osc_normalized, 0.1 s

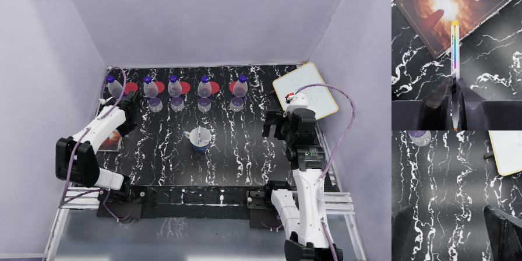R 226 -298 248, 86 2 -51, 2 -100 0, 91. L 239 335 119, 23 59 -78, 78 -59 -22, 9. Camera -214 -38 958, 49 5 -87, 6 -100 -3

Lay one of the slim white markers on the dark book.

[0.000, 0.000, 0.000, 0.000, 0.000, 0.000, -1.00, 0.003, 0.077, -0.034, 0.029, -0.043, 0.098, 1.00]
